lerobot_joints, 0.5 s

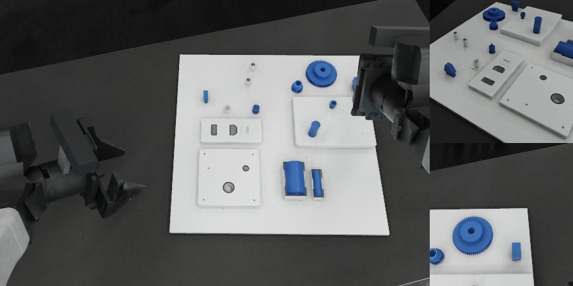R joints -11 107 77 -10 3 4, 487 -350 106, 74 -20 -64, -28 -96 -3, 32. L joints -6 120 87 -18 58 45, 471 76 90, 25 -88 -41, -96 -28 1, 73. Camera 169 6 763, 42 -11 -90, -27 -96 -1
{"right_j1.pos": -11.1, "right_j2.pos": 106.5, "right_j3.pos": 76.8, "right_j4.pos": -10.0, "right_j5.pos": 3.0, "right_j6.pos": 4.4, "right_grip.pos": 43, "left_j1.pos": -6.0, "left_j2.pos": 119.8, "left_j3.pos": 86.7, "left_j4.pos": -17.5, "left_j5.pos": 57.8, "left_j6.pos": 45.5, "left_grip.pos": 99}

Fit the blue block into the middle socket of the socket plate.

{"right_j1.pos": -13.4, "right_j2.pos": 113.8, "right_j3.pos": 86.0, "right_j4.pos": -16.1, "right_j5.pos": 0.9, "right_j6.pos": 1.5, "right_grip.pos": 43, "left_j1.pos": -6.0, "left_j2.pos": 119.8, "left_j3.pos": 86.7, "left_j4.pos": -17.5, "left_j5.pos": 57.8, "left_j6.pos": 45.5, "left_grip.pos": 99}
